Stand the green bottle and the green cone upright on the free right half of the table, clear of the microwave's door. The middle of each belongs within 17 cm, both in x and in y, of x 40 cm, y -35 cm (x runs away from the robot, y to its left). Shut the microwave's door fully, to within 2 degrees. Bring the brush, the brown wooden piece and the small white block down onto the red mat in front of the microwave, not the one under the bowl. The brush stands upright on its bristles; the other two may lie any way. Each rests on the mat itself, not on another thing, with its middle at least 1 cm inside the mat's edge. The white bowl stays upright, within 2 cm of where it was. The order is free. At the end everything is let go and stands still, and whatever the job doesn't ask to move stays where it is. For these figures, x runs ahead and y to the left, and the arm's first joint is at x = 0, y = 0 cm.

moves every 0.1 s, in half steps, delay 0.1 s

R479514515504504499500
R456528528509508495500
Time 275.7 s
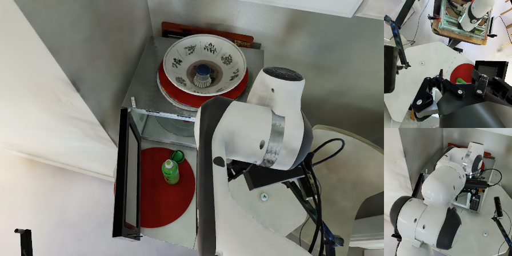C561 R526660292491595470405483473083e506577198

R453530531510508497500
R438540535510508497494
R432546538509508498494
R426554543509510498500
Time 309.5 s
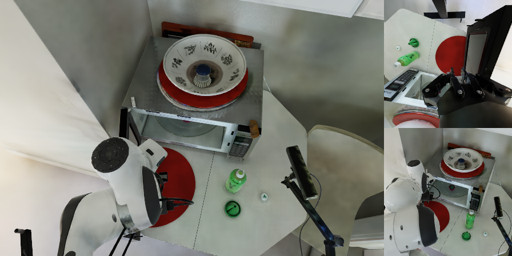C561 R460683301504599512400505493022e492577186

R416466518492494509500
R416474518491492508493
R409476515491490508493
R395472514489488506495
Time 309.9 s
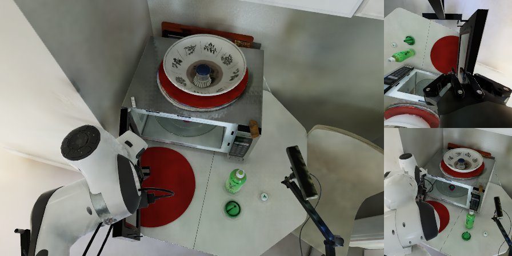C561 R449677303503600509401504489016e491577190

R411478514491490505500
R412500513491486505490
R414522512490484503490
R412538510487482503493
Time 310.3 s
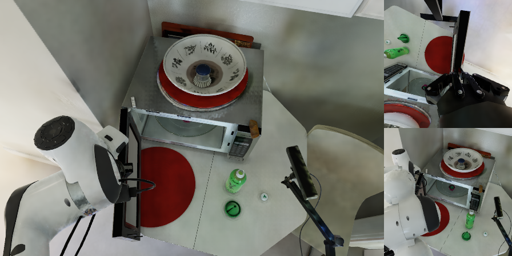C561 R437676303501600506402502483003e490578197

R418552508488484502500
R432556509490488503500
R445554509493490504500
R455546511495492504490
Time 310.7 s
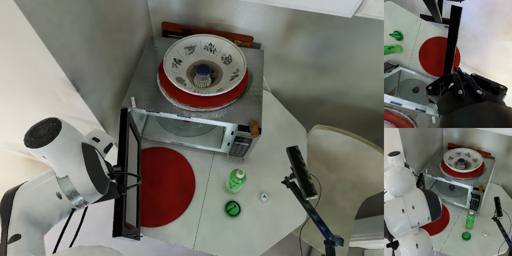C561 R428684302502600500403502476003e489579205

R457536514499494506496
R463528515501496504500
R469524515502498506500
R473520514502498506500
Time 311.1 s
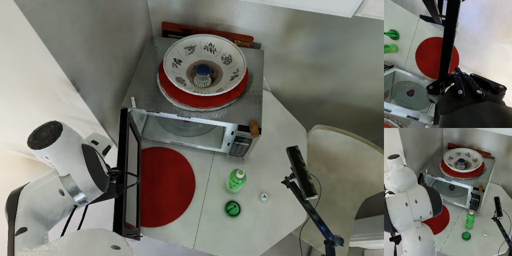C561 R426688302502600499403502475000e489580209

R475520513502498506500
R476522512
R478522511
R478518511
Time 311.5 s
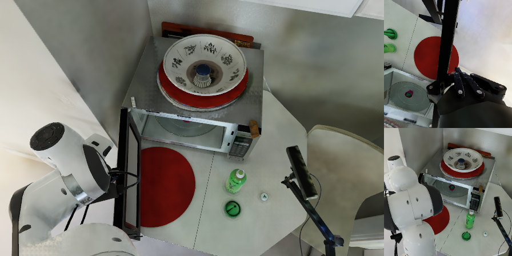C561 R425691302502600499403502474000e489581211

R479514509
R482508510
R482504510
R484504508
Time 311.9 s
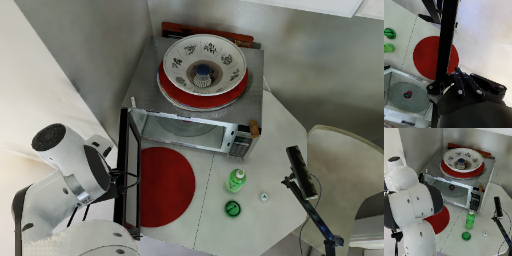C561 R425693302502600498403501474000e488581213

R484504508
R485504507
R490504503
R494502502
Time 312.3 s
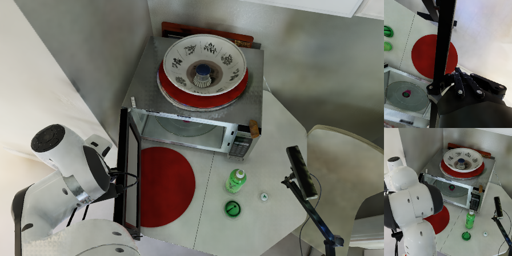C561 R423693303500600500403500474000e488581213

hold
hold
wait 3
R526498507
R550498510
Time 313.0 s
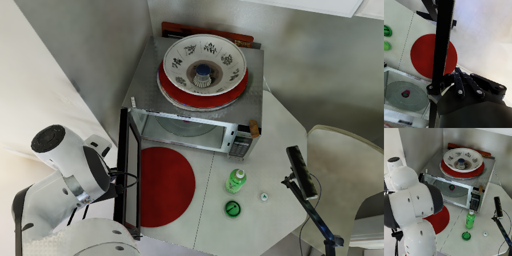C561 R423693303500600500403500474000e488581213

R577498509500504500500
R596496503500506500500
R594496495500506500500
R602494491501508502500
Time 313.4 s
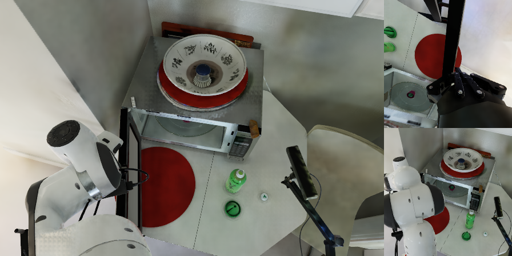C561 R431694306501600500403501477000e490581213

R605494491500508503500
R599494491500508503500
R601494497500510503500
R599496504500510503500
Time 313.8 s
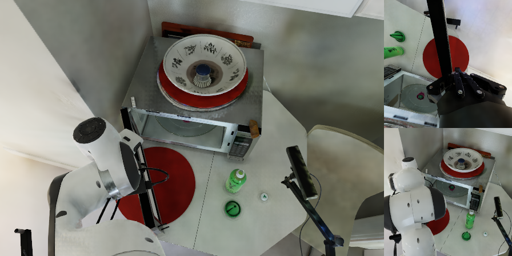C561 R445694308501600500402501483000e492580209

R592496504500510503500
R591496513501510504500
R591496519501510504500
R583498519501508504500
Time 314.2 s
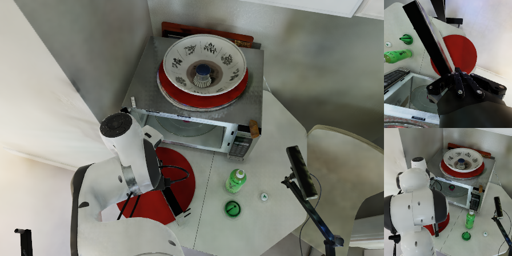C561 R459693312502600500401502489000e494579208

R584498526498508504500
R581498535498508504500
R574498540498508504500
R570498551498508504500
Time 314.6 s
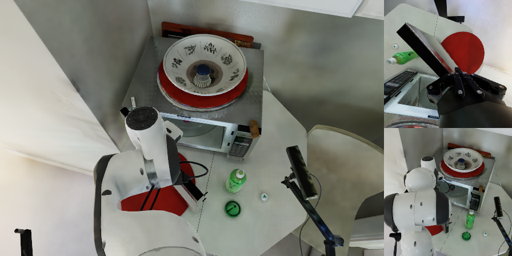C561 R472693316501600500400501495000e496579209

R570500559498508504500
R565502560497508503500
R566504567497508503500
R567504572496506501500
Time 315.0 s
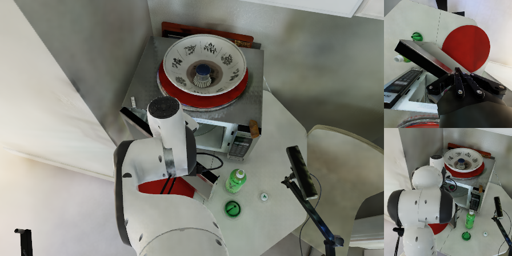C561 R481693324500600502400500502000e498581214

R563502570496506501500
R561502574494506499500
R558502579494508499500
R552500576494506499500
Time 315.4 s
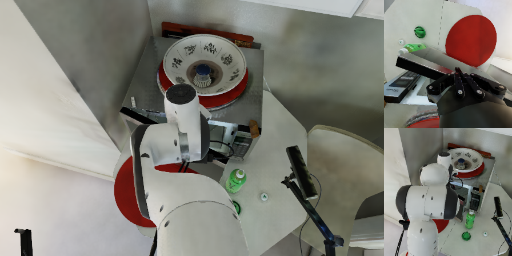C561 R490693335500600503400500507000e501584221

R545502577493508501500
R539502572493508501500
R531502563493508501500
R526502554496508501500
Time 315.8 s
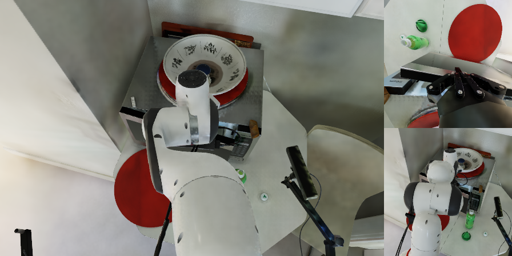C561 R496693345500600502401500511000e503588230

R522500542496506501500
R518500532496504501500
R515498524494504499500
R514498520494502499500
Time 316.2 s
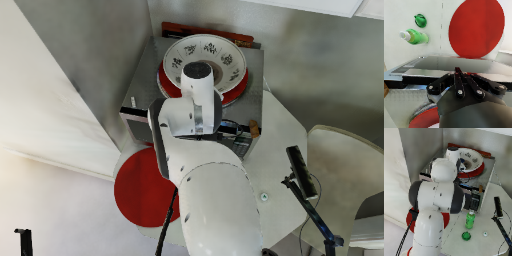C561 R499693352500600502401500514000e504592235

R512498518494502499500
R512500518494502499500
R512500518494502499500
R511500517
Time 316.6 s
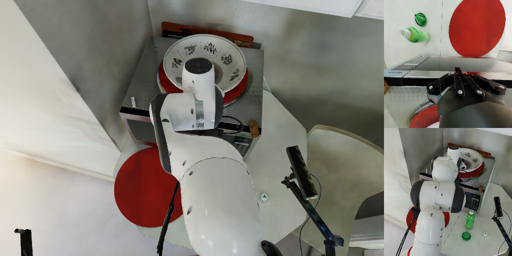C561 R500693354500600501401500515000e504593238

R511498517
R511498517
R510498518
R510498518
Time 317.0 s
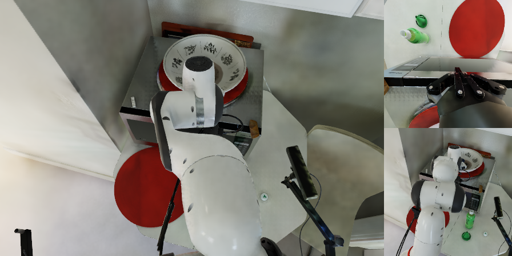C561 R500693354500600500401500516000e505594239

R510498518
R510498518
R510498518
R510498518
R502500499
R495500481
R509474470503498500514
R524448460506496501507
R557420450508492501513
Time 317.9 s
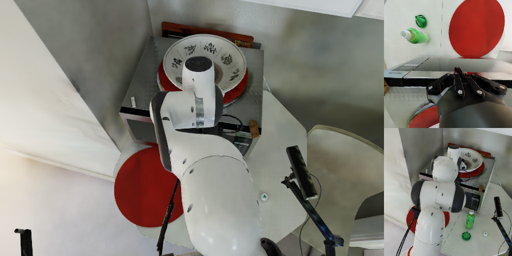C561 R500693354500600500401500516007e505593238

R589404445510490500500
R611402440510488502513
R618406439508488504506
R603426443507488505515
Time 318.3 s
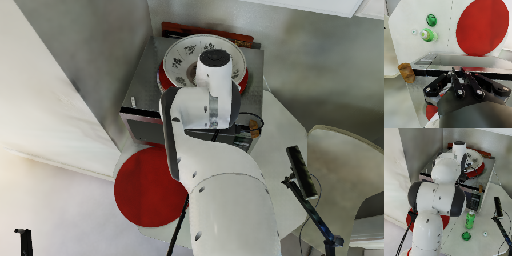C561 R513679351503600506401502513020e506588230

R589442450505488506510
R575454456502488506510
R545474463501490507500
R548484473502490506513
